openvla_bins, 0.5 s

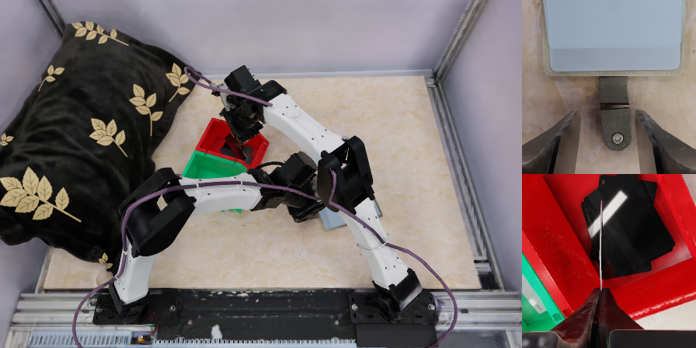R -64 -90 1027, -41 20 89, 74 -49 46, 0. L 130 92 988, 66 22 72, 26 83 -49, 36. Camera 953, -4 -49 -87

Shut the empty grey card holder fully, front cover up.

129 136 141 128 128 128 0 129 127 128 128 129 128 110
